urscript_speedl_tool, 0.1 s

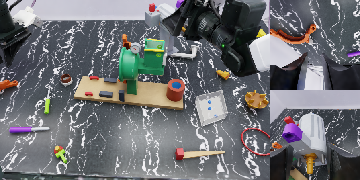R 110 294 524, -47 2 88, 83 35 43, 62. L -390 380 471, -9 100 0, 89 8 -46, 29. Camera 483, -1 74 67, 100 2 0

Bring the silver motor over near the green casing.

speedl(in_tool([-0.020, -0.008, 0.134, 0.52, -0.17, 0.00]), a=5) # right
rq_move(196) # right
speedl(in_tool([-0.021, -0.028, 0.035, -0.01, -0.18, 0.50]), a=5) # left
rq_move(172) # left
